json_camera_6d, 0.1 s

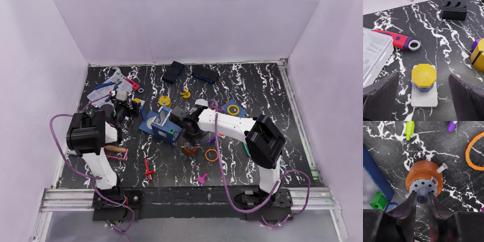R 49 91 976, 17 26 95, 68 66 -30, 15. L -238 -95 1074, 34 -75 56, 94 29 -17, 66. Camera 962, -1 -50 -87
{"right": {"position": [0.049, 0.091, 0.976], "rotation": [0.712, -0.699, 0.070, 0.683, 0.665, -0.303], "gripper": 0.015}, "left": {"position": [-0.238, -0.095, 1.074], "rotation": [0.037, -0.588, -0.808, 0.941, 0.294, -0.170], "gripper": 0.066}}

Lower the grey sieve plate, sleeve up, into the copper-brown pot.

{"right": {"position": [0.048, 0.091, 0.975], "rotation": [0.706, -0.705, 0.062, 0.689, 0.664, -0.290], "gripper": 0.000}, "left": {"position": [-0.238, -0.095, 1.074], "rotation": [0.037, -0.589, -0.807, 0.940, 0.294, -0.172], "gripper": 0.066}}
